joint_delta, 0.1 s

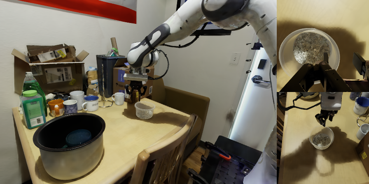R joints -17 37 8 -94 -7 129 51, 669 -121 124, -2 0 -100, 84 54 -2, 49. Camera 137 500 454, 60 -73 -32, -76 -65 6

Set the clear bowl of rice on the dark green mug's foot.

R489524501524501512475499
